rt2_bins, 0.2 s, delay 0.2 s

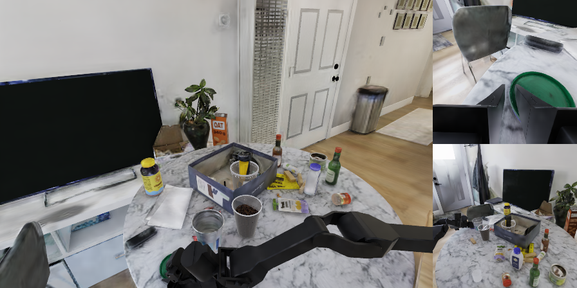R 535 472 25, 79 37 -48, 43 -90 3, 13. Camera 164 602 604, 67 -60 -44, -69 -72 -5

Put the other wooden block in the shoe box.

0 116 128 146 127 137 122 215
